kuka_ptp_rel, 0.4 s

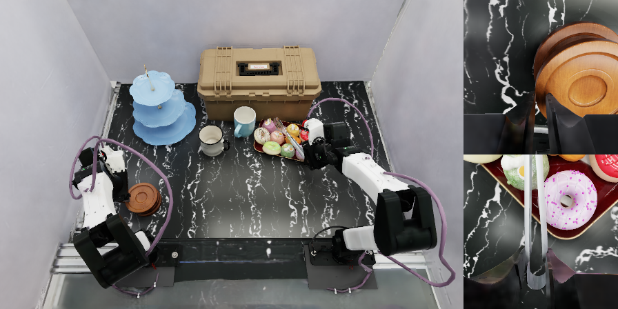R joints 9 78 42 -19 -13 -16, 306 -233 69, 54 31 -78, 48 -88 -2, 20. L joints 32 66 42 -50 8 22, 176 395 72, 32 3 -95, 15 -99 2, 12. Camera -184 20 947, 51 2 -86, -1 -100 -3

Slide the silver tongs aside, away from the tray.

R: PTP_REL {A1 0.29, A2 -0.23, A3 0.77, A4 -0.92, A5 0.54, A6 0.00}
R: GRIP(0.0)
L: PTP_REL {A1 0.06, A2 -0.07, A3 0.07, A4 0.04, A5 0.00, A6 0.06}
L: GRIP(0.0)
